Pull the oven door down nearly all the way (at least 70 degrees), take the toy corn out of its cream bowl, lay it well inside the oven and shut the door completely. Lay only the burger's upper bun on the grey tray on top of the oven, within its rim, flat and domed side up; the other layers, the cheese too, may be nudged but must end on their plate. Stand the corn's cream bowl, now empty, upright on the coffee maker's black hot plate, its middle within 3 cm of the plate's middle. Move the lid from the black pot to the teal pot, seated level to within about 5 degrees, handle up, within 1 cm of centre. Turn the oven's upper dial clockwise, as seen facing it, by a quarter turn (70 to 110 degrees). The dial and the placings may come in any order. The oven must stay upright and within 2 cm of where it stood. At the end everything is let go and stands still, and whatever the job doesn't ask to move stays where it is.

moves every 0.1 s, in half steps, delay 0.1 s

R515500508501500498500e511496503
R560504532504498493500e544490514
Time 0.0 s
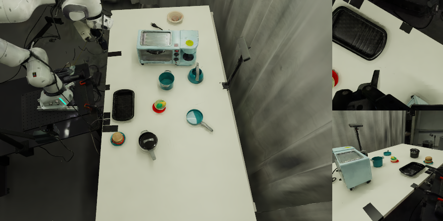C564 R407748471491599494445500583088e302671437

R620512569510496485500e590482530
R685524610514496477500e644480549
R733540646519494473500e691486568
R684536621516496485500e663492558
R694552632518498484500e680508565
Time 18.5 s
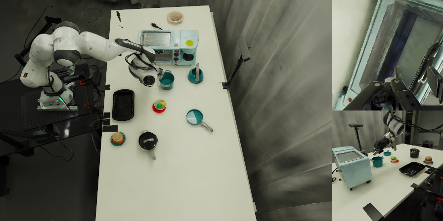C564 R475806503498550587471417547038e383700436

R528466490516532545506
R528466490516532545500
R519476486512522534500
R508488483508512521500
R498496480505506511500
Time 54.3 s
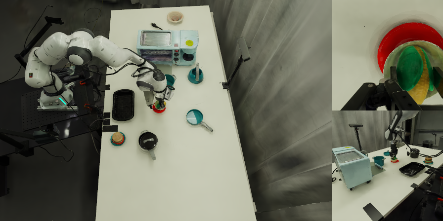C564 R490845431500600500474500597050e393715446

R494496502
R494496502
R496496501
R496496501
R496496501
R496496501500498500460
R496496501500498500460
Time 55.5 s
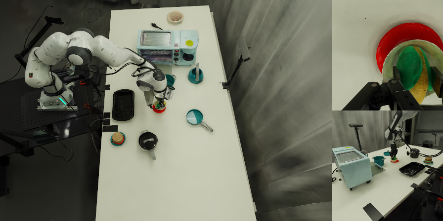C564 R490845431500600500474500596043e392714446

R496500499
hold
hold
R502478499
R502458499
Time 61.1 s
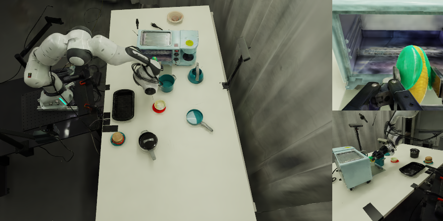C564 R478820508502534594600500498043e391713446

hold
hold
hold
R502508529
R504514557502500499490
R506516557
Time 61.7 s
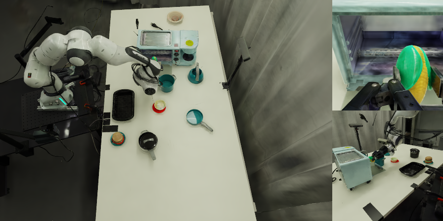C564 R477820510501533594600501498043e392713446

R510526570
R517532578499502498490
R522534589
R525534599
R526534603499502496490
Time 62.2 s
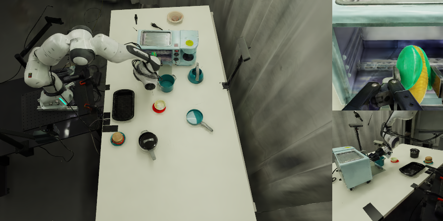C564 R476822524501531595600501499043e393716450

R527532596
R526528588
R527526577
R526522567
R526520559
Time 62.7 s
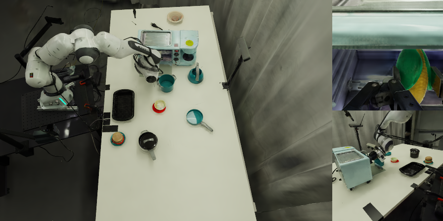C564 R477825540501530595600501499043e394721456

R523518543
R523518535
R522518531
R521520529
R519520530
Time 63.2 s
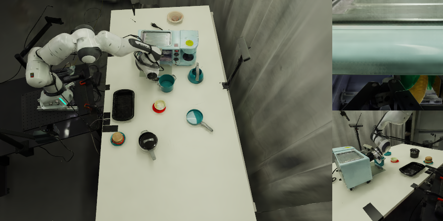C564 R478826545501530595600501499043e394723459

R517520530
R517520530
R517520530
R518518524
R518516518
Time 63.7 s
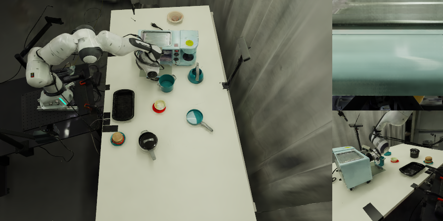C564 R478827549501530595600501499043e395725460

R517514514
R518512511
R514512511
R508510506
R503506503
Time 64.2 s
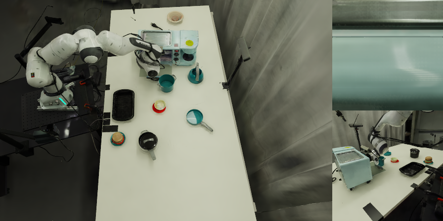C564 R480828551502531595600500498043e395727462

R501504498
R501500496
R501498496
R499498498
R498498499
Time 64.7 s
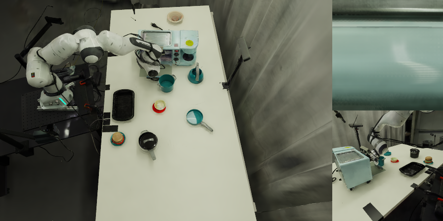C564 R481829551503532595600500497043e395728462

R496498501
R496498501
R496498501
R496498499
R496498499
R498498499501498502520
R498498499501498502520
R498498499501498502520
R498498499500498500513
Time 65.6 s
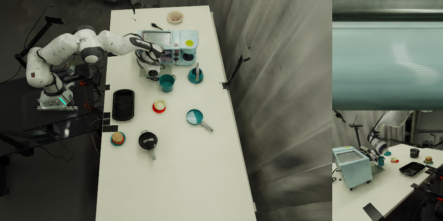C564 R481829551503532595600500497058e395728462

R498498499
hold
hold
hold
hold
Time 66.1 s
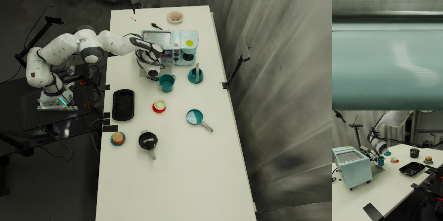C564 R481829551502531595600501498062e395727462

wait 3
R498492471
R497486442
R498478415498500501494
R495472399498502501494
R491468398496502501495
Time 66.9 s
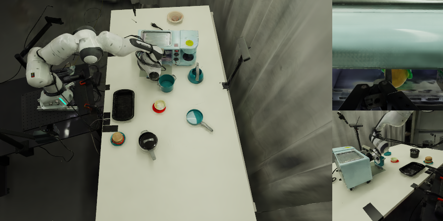C564 R482828542502533595600500498056e395725460

R483468401494504502487
R475468403492504500487
R472470404490504501487
R471476429492502500500
R461480430492502500485
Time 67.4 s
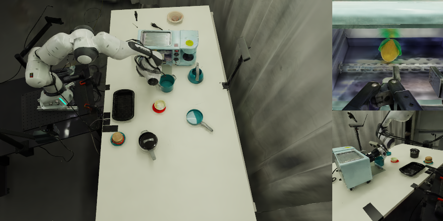C564 R483824524504537593600500496043e393718453

R449486427492502500485
R443490421492502500487
R446488430494502500500
R448486438495502497485
R451488448495500497485
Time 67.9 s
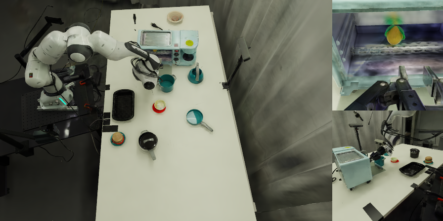C564 R478823511505542591600502493027e390710450

R453490455495500497485
R458490463497500497494
R463490467
R467492472497500497500
R470492476
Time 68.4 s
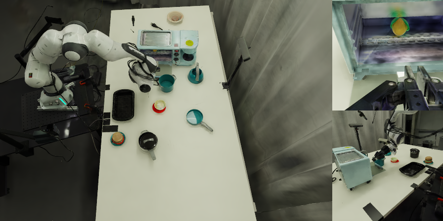C564 R474822505506544589600502492012e387706448

R473492479
R473492479
R475494478
R476494484
R480494489
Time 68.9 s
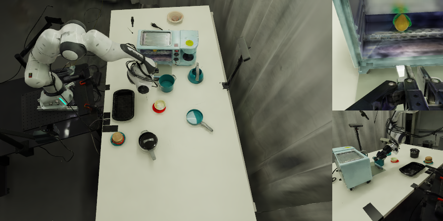C564 R472822501506546589600502492012e386704447

R481492493
R482492497
R484492496
R484492496
R487494498
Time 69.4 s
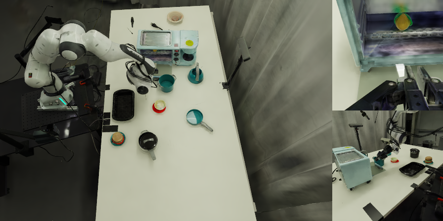C564 R471822501506545589600501492012e386704447

R491494498
R494496502
hold
hold
hold
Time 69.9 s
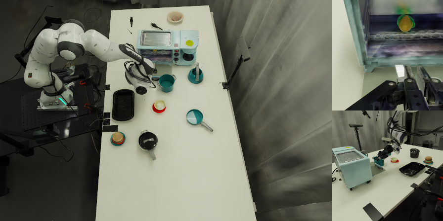C564 R469821500506545589600500493012e385702446

R504504499
R504504499
R504504499
R504504499
R504504499
R504504499
R504504499
R489516476490500501495
R475528451484500501495
R465532437482500501500
R456534428480500502494
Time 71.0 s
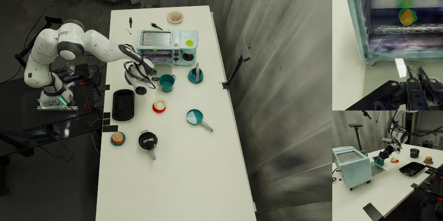C564 R467825496505550587600501493007e385702446

R450532423479498500494
R446532422477498501500
R458520444483498499500
R459534466487500500500
R460552485489500499500
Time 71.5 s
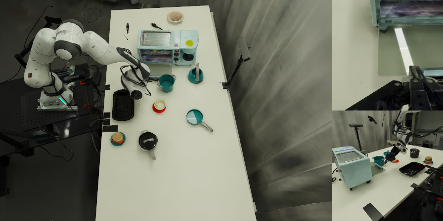C564 R460832484504559581600501494001e384700445

R464556492492500500499
R472568512
R484574530
R496574549
R505570559
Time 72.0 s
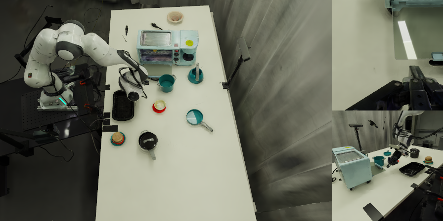C564 R453842485502562579600502496001e385702445

R514536546
R519502530
R524466516501504496499
R524438510503506495499
R520412519510506497499
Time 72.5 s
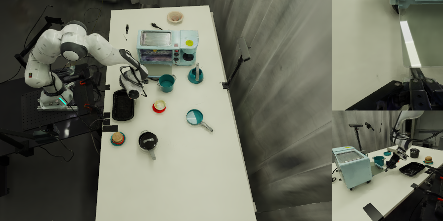C564 R453845489502562578600501497001e386704447

R515390531512506499499
R505380546519506501499
R501374558523504501499
R496384570525504501499
R496394578526504503499
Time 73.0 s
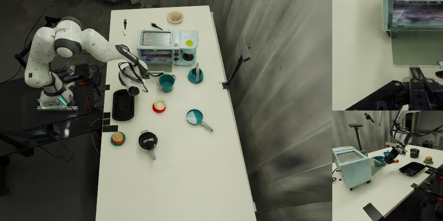C564 R456830494503557582600499497001e382698447

R496406587528506502499
R498414590528506502499
R498426592528506502499
R499434594528506502499
R499446588526504503499
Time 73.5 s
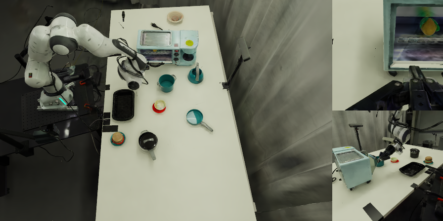C564 R455818508504545589600499497001e378695448

R500456584524504503499
R503466572520504503499
R506472563517504501499
R507480552513504500499
R509486545510504499499
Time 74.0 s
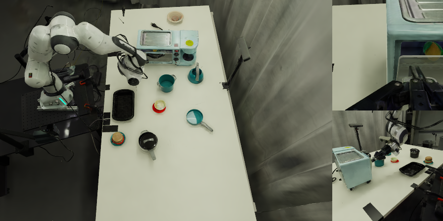C564 R454813519503538593600500496001e378694449

R511488538508504500499
R513492536506504500499
R514494533506504500499
R514494533506504498499
R515496529504504499499
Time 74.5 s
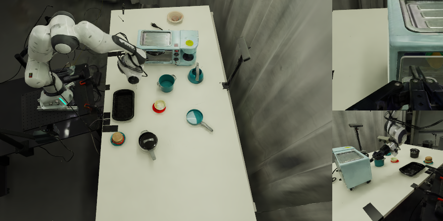C564 R454812522503536593600500497001e378694450

R516498525504504499499
R514488492504504499499
R513480461504506501499
R511474447504506501499
R526468432506504500499
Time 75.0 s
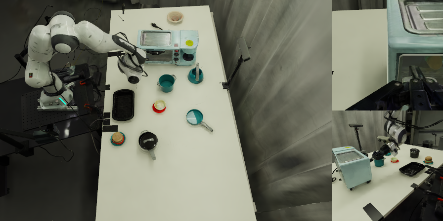C564 R455811520504536593600500495001e378694449

R536466425506504500499
R536470437506502500499
R557480460509502502514
R575492484509502503508
R591506498511502503505
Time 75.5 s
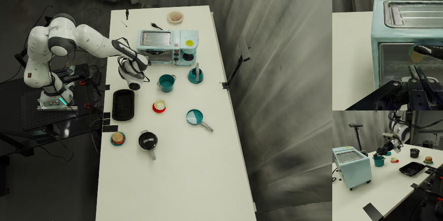C564 R462807508508533594600498492013e379695445

R604518505512502505504
R609526503514502504506
R613528502514502504500
R616526499514502504504
R617524501514502504506
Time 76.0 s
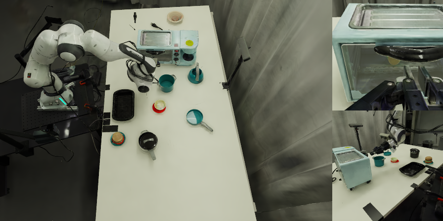C564 R479809508510529595599498490016e387705444

R611522501514502504505
R587518504512502505500
R576518504512500505506
R566514505511500503506
R562510507511500503506
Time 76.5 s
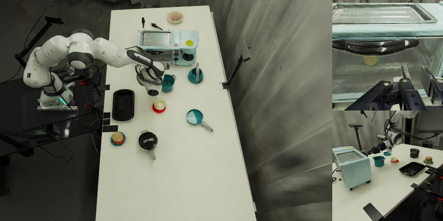C564 R494811507512525596599498488027e394717443

R556510506509500503500
R548508507509500503500
R540506507507500504500
R536506508507500504500
R531504507507500504500
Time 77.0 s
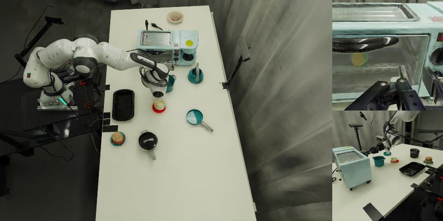C564 R501813506513523597599498487027e397724443

R529504508507500504500
R528504509509500503500
R523504508507500504500
R517504508507498504500
R512502507507498504500
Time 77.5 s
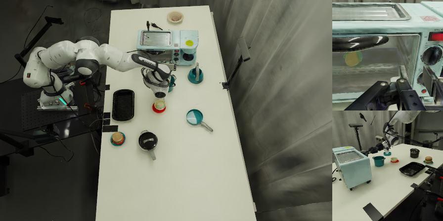C564 R504813506513522597599498487027e398728442

R509500508507498504500
R507500508506498505500
R507500508506500505500
R506502507506500505500
R504502505
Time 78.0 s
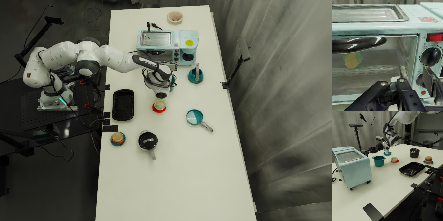C564 R505813507512520597599500488027e398730442

R504502505
R505500503
R504496501
R502496501
hold
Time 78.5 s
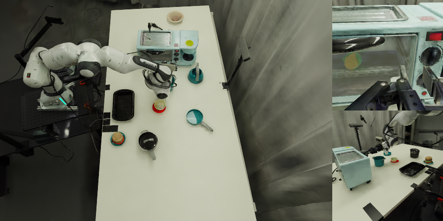C564 R505813507512519597599501487027e399731442

hold
hold
hold
R515502500500500500505
R527504500502500499505
R537506499
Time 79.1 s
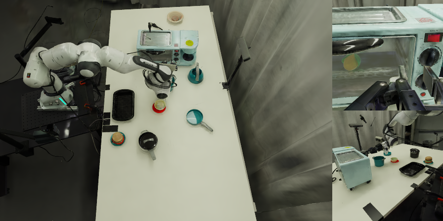C564 R506813507513518597599501487032e399733442

R539510499
R537512497502500499500
R533512499
R529512498502500499500
R527510498
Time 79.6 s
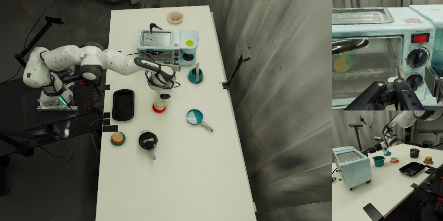C564 R512814507514517598599501486032e400739442

R526508496
R524508497502500499500
R518506497
R512506497
R508504498
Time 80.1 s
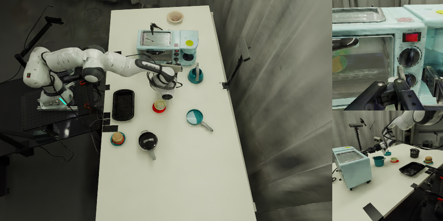C564 R515814507514516598599501486032e401744442

R505504496
R505502496
R503502497
R501502498
R499502496
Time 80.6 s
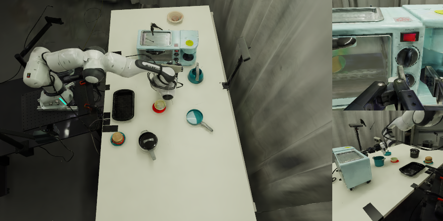C564 R516814507514516598599501486032e401746442

R499502496
R499502496
hold
hold
hold
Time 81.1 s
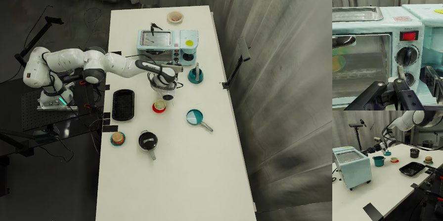C564 R516815507514516598599501486032e401746442

hold
hold
R482498518498498499488
R465494537496496499488
R448492555492494500476
R436488567490492501486
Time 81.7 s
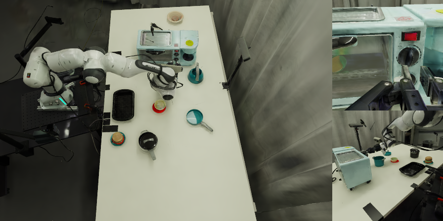C564 R514815509512516598599502487019e401745443

R442486557489494499487
R450488550489496497491
R458494542489498497495
R464500534489500497500
R473504529491500497500
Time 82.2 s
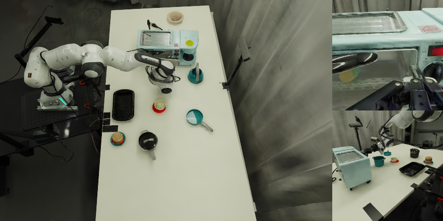C564 R508813519508518598600503492000e400739447

R479504527491502497500
R483504522492502494500
R485502521492502494500
R486502523493502496500
R487500520494502495500
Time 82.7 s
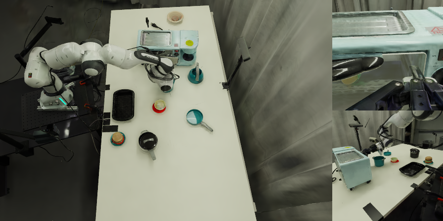C564 R507813522508519598600502492000e400737449

R487500525494502495500
R487500527494502495500
R487500527494502495500
R487500527494502495500
R487500527494502495500
R487500527494502495500
R485500527495502497500
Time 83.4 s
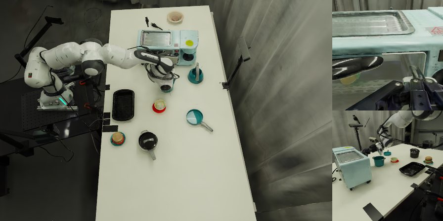C564 R507813522509520598600501491000e400737449

R485500527
R485500527
R485500527
R485500527
R485500527
